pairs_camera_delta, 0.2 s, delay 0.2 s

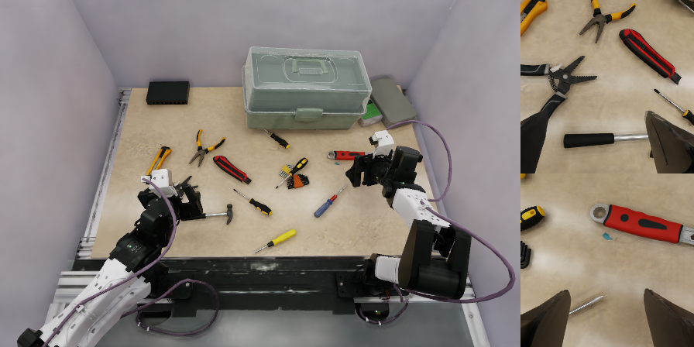R 313 -12 1005, -33 -40 85, 94 -20 27, 67. L -227 64 913, 3 -63 78, 98 -15 -16, 92. Camera 972, 0 -48 -88

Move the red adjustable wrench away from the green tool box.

R: position x=+14 y=-23 z=+13 rotation rx=-3.4 ry=-1.6 rz=-23.2 grip=-14
